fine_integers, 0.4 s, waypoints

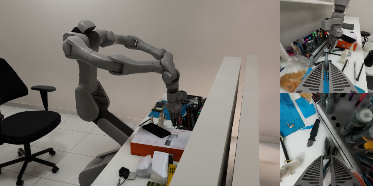R 606 -45 43, 9 17 -98, 87 -49 0, 24. L 535 170 159, 36 -77 -53, -90 -43 0, 13. Camera 964 -1665 852, -32 88 -34, 94 34 0
60613,-4467,4321,-26195,-15271,-2505,2373,53475,17042,15872,20020,-12675,11136,1338

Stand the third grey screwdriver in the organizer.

60652,-4535,3196,-26216,-15310,-2459,1998,53475,17032,15878,20017,-12668,11131,0
